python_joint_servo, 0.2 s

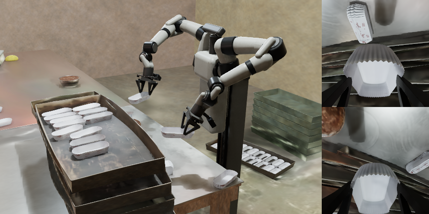R joints -100 74 -96 -124 -84 -53 -4, 304 -175 305, 22 19 -96, -59 81 3, 59. L joints -77 111 -98 -140 -100 -28 -7, 256 260 256, 49 -18 -86, 22 97 -8, 58. Camera 858 1644 914, -31 -89 -34, -94 33 0
right.servo_j([-1.753, 1.292, -1.674, -2.158, -1.459, -0.927, -0.066])
right.gripper.move(0.059)
left.servo_j([-1.350, 1.940, -1.707, -2.445, -1.737, -0.486, -0.120])
left.gripper.move(0.058)

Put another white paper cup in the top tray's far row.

right.servo_j([-1.763, 1.248, -1.644, -2.127, -1.396, -0.946, -0.105])
right.gripper.move(0.057)
left.servo_j([-1.513, 1.883, -1.747, -2.365, -1.648, -0.571, -0.100])
left.gripper.move(0.057)
